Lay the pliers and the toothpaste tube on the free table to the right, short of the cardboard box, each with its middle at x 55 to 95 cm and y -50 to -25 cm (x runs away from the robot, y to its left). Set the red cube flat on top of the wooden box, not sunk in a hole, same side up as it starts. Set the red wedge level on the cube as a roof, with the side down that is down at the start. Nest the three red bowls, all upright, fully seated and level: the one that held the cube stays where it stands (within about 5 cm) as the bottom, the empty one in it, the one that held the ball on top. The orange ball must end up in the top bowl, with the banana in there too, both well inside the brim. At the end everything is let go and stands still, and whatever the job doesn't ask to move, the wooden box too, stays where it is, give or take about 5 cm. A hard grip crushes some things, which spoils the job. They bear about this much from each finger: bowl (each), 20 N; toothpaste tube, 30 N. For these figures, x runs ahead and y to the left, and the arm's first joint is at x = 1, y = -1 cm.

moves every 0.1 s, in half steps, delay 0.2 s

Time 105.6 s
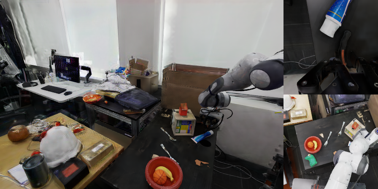C522 R624660471500600501417500555031e624526374

R511390449
R515386416
R517386391496498499500
R520390374
R521392367
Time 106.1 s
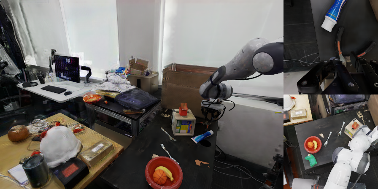C522 R624644470500600501418499557031e622510372

R519408378
R517424394
R516440415
R516452429
R515466448
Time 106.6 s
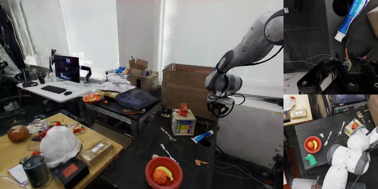C522 R626628455500600499418500557031e619488366

R514476463
R511484474503494500500
R511490480503494500500
R510492484503494500500
R511492486504496499500
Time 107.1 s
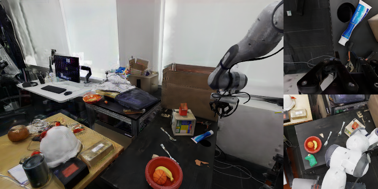C522 R626624449500600498418501557031e620481362

R507492487
R503492491
R497494494
R499498499
hold
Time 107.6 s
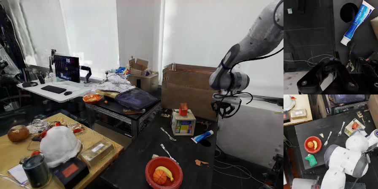C522 R628623448501600500417501555031e619479361

R500502503
R501504504
R500504503
R500504503
R500504503
R500504503
R500504503
R500502503
R500502503
R500502503
R500502503
R500502503
R500502503
R500502503
R500502503
R500502503
R500504503
R500504503
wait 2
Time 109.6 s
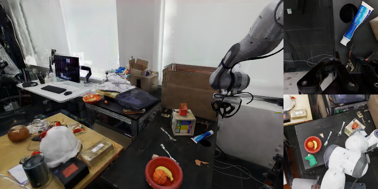C522 R628623447500600500417500556031e619479361

hold
hold
hold
hold
hold
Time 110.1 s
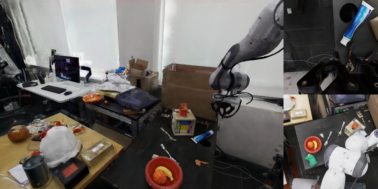C522 R628623448500600500417500555031e619479361

done
